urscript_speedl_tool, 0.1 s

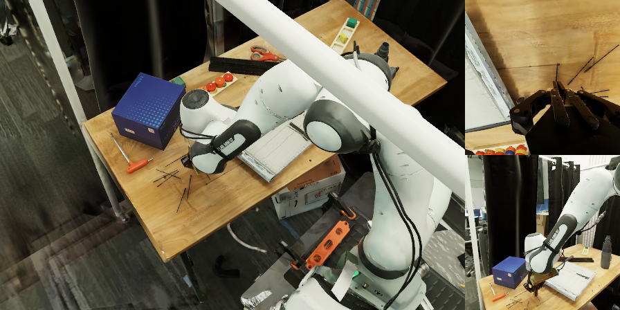R -102 1187 711, 0 100 1, -87 0 -49, 1. Camera 1234, -1 84 54, 100 1 0

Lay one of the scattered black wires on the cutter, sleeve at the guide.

speedl(in_tool([-0.003, -0.147, -0.051, -0.01, -0.01, -1.38]), a=5)
rq_move(255)
